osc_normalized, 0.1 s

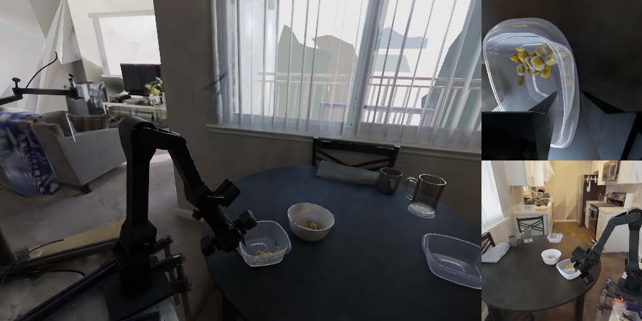R 312 4 40, 47 -17 -87, -81 30 -50, 30. Camera -36 -511 617, 52 75 -41, 83 -56 0

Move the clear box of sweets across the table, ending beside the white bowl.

[-0.003, -0.001, 0.002, -0.001, -0.001, -0.005, 0.79]
